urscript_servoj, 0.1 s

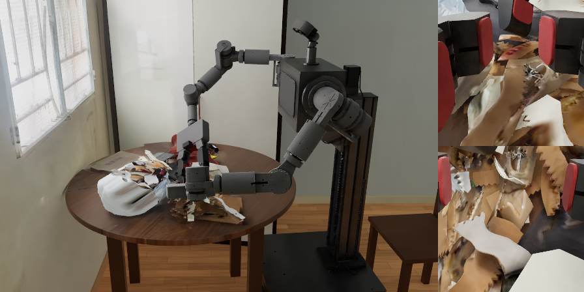R joints 1 77 -37 -57 1 -42 128, 490 -28 63, 4 80 -60, 68 -46 -57, 106. L joints -126 -81 113 -53 -91 73 90, 528 42 71, 6 -94 -34, -100 -4 -6, 51. Camera 561 1777 880, -10 -93 -34, -99 10 0
servoj([0.0105, 1.3413, -0.6530, -0.9914, 0.0137, -0.7320, 2.2418]) # right
rq_move(0) # right
servoj([-2.1941, -1.4117, 1.9727, -0.9329, -1.5855, 1.2757, 1.5691]) # left
rq_move(132) # left

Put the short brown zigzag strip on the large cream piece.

servoj([-2.1950, -1.4131, 1.9743, -0.9339, -1.5831, 1.2738, 1.5700]) # left
rq_move(145) # left
